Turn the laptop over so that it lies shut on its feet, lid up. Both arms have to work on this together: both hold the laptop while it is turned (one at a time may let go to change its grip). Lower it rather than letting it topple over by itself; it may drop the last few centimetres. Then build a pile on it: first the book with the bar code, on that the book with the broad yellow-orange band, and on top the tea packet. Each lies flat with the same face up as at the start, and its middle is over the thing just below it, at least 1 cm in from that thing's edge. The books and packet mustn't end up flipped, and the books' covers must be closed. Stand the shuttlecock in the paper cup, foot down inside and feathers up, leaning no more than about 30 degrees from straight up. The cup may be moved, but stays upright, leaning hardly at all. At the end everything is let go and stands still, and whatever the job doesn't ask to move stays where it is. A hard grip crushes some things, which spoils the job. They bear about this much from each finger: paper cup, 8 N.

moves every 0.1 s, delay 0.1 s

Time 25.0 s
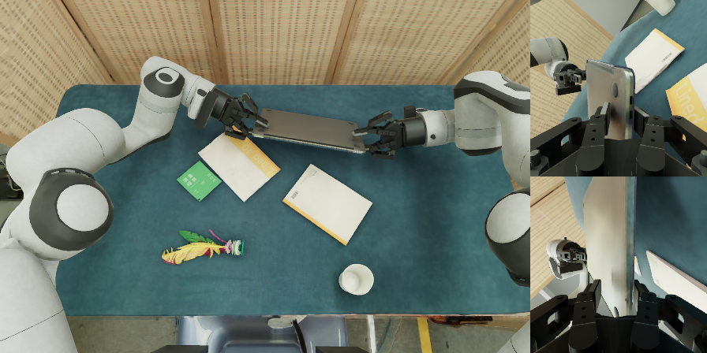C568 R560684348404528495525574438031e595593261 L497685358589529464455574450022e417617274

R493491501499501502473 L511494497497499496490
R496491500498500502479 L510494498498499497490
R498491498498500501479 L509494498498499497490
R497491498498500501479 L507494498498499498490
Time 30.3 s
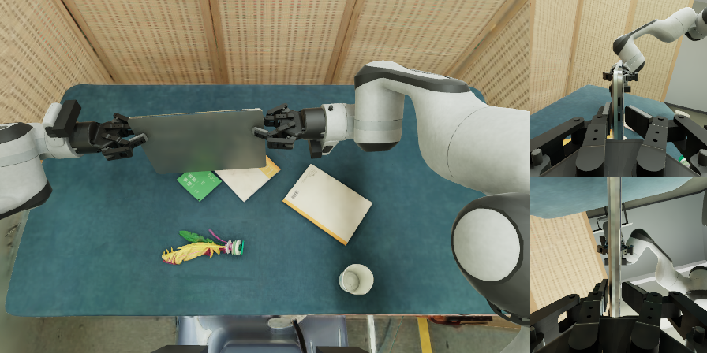C568 R489657342400500491508476403018e573577260 L428658338600497508507475403018e379585241

R456500508485495499490 L440492490486495501490
R455501509485495499490 L439492490486495501490e497494491
R455502510485495499490 L438493491486495501490e497497492
R454502510485495499490 L438492492485495501490
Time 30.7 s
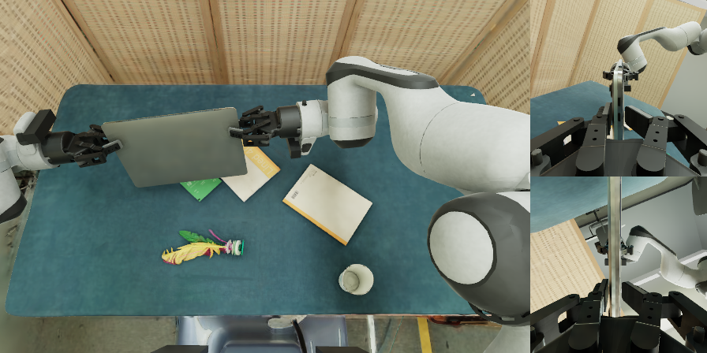C568 R474656341401501486512461409018e567579262 L414659334599497513511461409018e377585237

R454502511485495499490 L438491494485495501490
R454502511485495499490 L438491494485495500490
R454503511485495499490 L438492493485495499490
R453504511485495498490 L438493493485495499490
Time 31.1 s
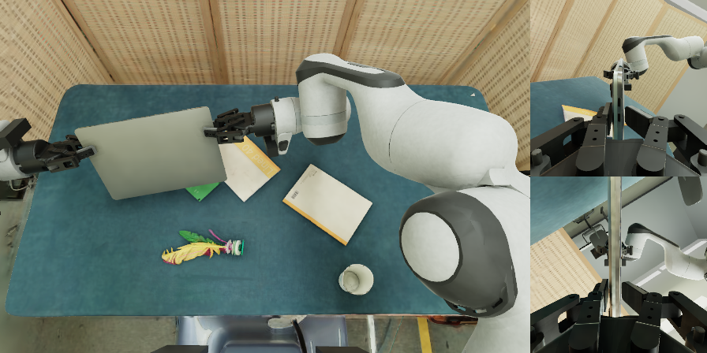C568 R460656340402501481515447417019e560582265 L399659330598498519515446417018e375585234

R453506511484495498490 L438495492485495498490
R453508511484495498490 L438497493485495498490
R453509511484495497490 L438498492484496497490
R453511510483495497490 L438500492484496496490
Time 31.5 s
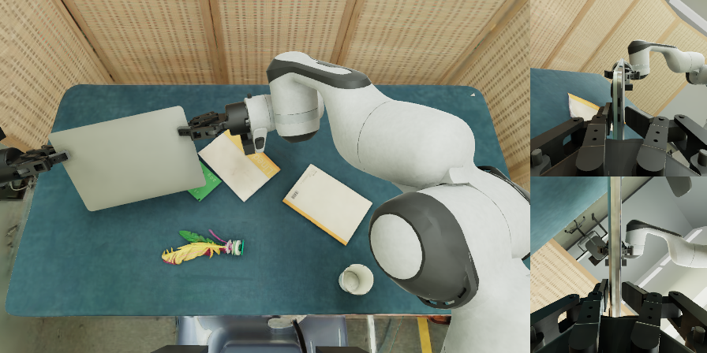C568 R445656339403501477517433427019e553588267 L385659326597500524518433428018e372586231

R453512510483495496490 L438502492483496496490
R454514510483495496490 L440503491484496496490
R455517510483496494490 L441506491482495497490
R455519510483497491490 L442508491481494498490
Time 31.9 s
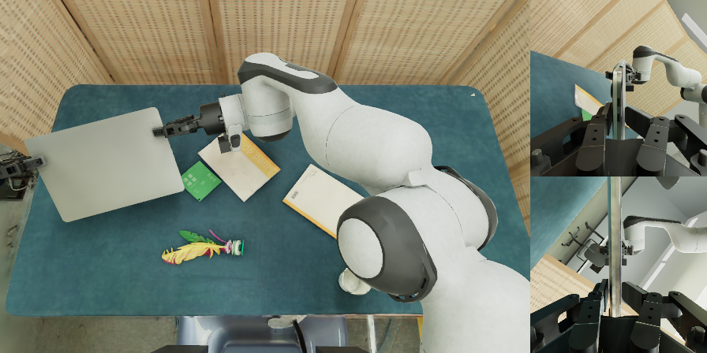C568 R431658339404501473516421441019e545594269 L372661323596500530518421441018e369590230

R464518510486498492490 L451507493484495499490
R466521510487499488490 L454509493482494502490
R467525510486501485490 L456511494480493504490
R471530511486502480490 L461515495477492507490
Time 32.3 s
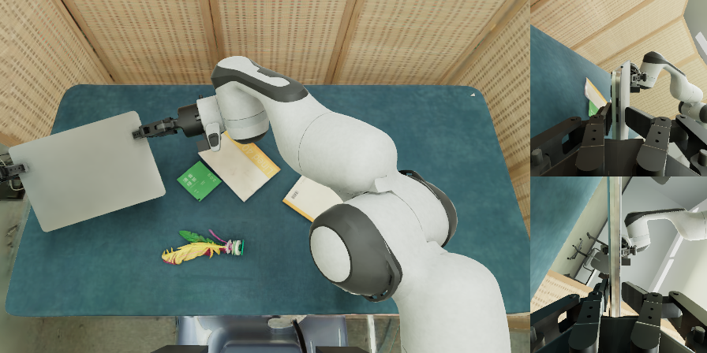C568 R418662338404505471509412454018e537600269 L361665320593504536520411458018e367593228

R473533510487503478490 L464519496476492510490
R481540510489504474490 L473521497476493513490
R489547511490504472490 L480519498475495515490
R497556512494505471490 L487521498478496517484
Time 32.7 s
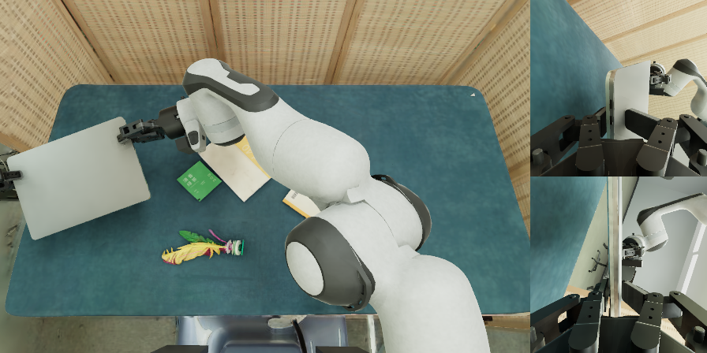C568 R409667337406518471492406468018e530602267 L353676319589520541529406482015e367593229

R502563513498505471490 L492523498481496518485
R505556513500504477490 L493513496486497515487
R506558513502503481490 L493514494490498513489
R505560513504503483490 L493515493493498512492
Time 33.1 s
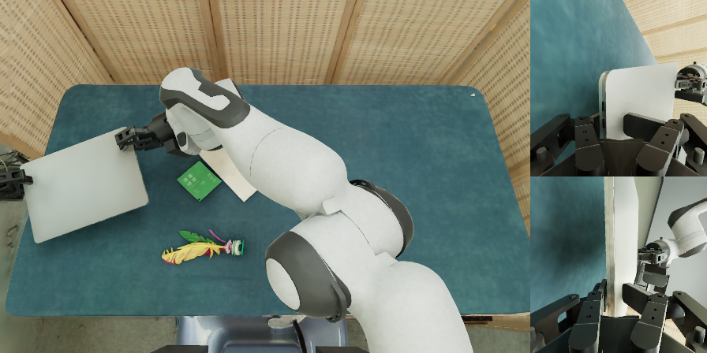C568 R407678337411538473470409473019e524604265 L353689321583540539544410500008e371590233

R504552512504502487490 L492509494495499510492
R502548511504502489490 L491512495497499509492
R500543511504502491490 L489513496498500508492
R499540512504501493490 L488513496499500507492
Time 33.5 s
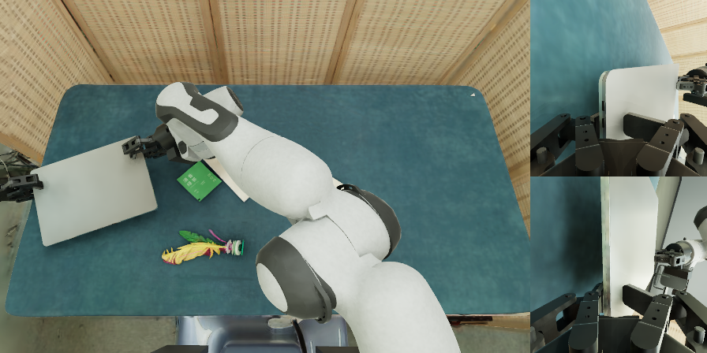C568 R408691337415547475460413472016e521608264 L355697320580547538549413506008e373589235

R501538514504501494486 L485515497500500507492
R506526515502501490531 L479510494495499510535
R508516514501502485531 L478503493491499513535
R513509516501502482532 L473500491488499515535
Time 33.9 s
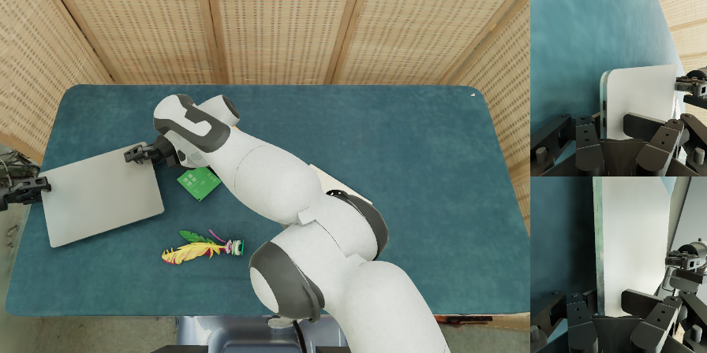C568 R408700336418552476454416472017e518613264 L356702320578551537552415508013e373589236

R514503516501501483523 L470498489487500516526
R517501516501500483515 L468494487487501515518
R522501517501499482506 L464495486487502516509
R527501518502499480500 L460497484487502518500
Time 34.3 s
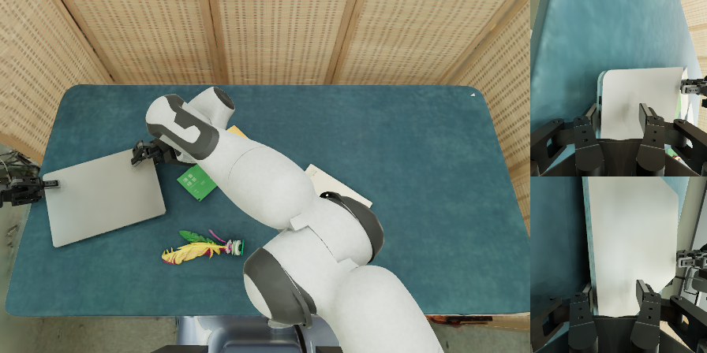C568 R411702338426563476442422476046e516613263 L352702320572561533559421518045e376587238

R528500519503499479500 L459497484486502519500
R523495517506499477508 L463491486487502522508
R518489514508499476508 L467486489488502525508
R513484510511498474515 L476475491489502527516
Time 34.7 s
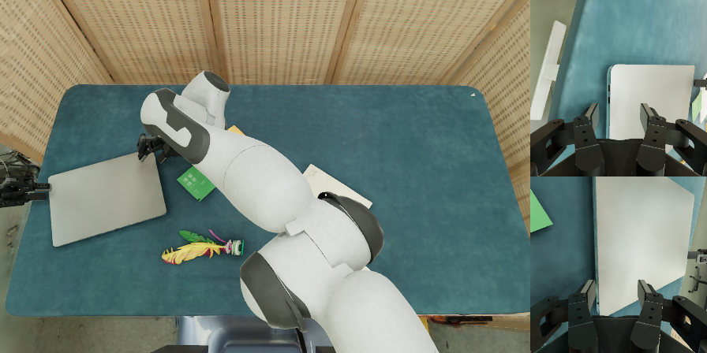C568 R416699342437574476430433476052e515611261 L346702317563574525569432527051e380583240

R509482506511498472509 L484466492489502528510
R508490506509498478507 L488470490492502521508
R509499507507499485500 L489477489495502515500
R513509510506499490500 L486487487497501510500
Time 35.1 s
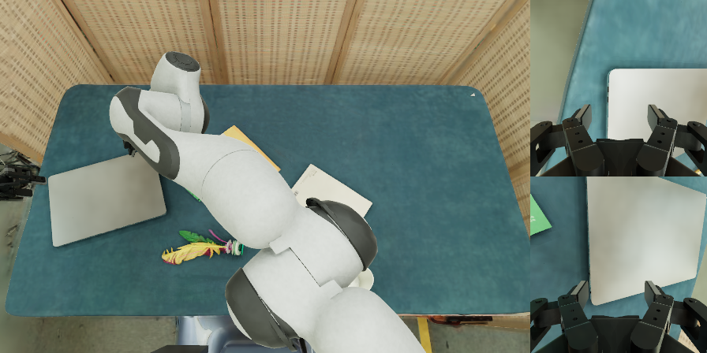C568 R415691341452586481419448472064e511607257 L345696319548586518580449531064e388575241

R516516511505499492500 L482495485497501507500
R517517511505498493500 L480498487498501506500
R515516510504498493500 L480497490498501506500
R510514507503498494500 L484495494499501506500e506498503
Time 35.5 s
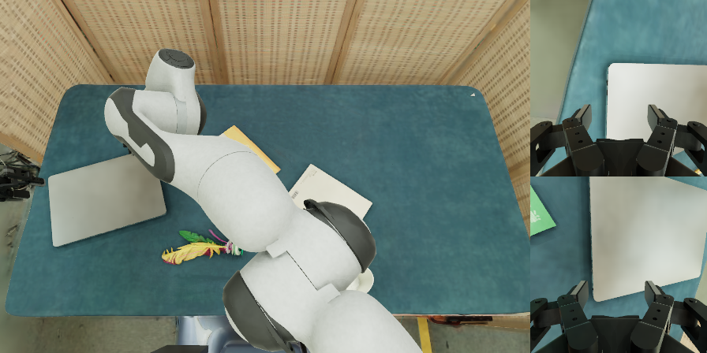C568 R417691342455588482417452471064e510606257 L344695316545588517582452532064e391572240

R504510504502499497500 L490495498499502504500
R499504503 L497496502
R496501502 L500498503
R497498503 L501501502
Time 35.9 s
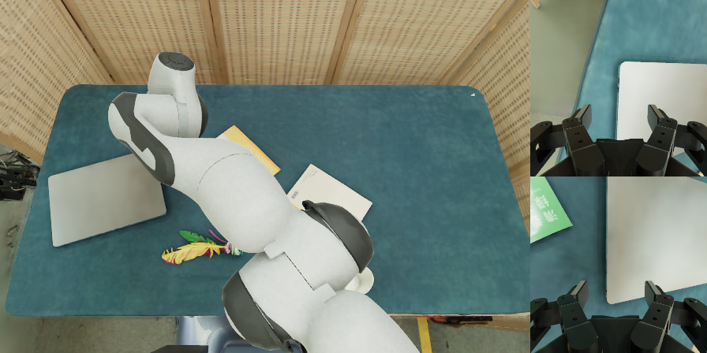C568 R419694343459590483416456469064e509608257 L341693315541590515584457532064e392571240

R498498503 L499502500
R500499502 L498502499
L498502499
L499502500
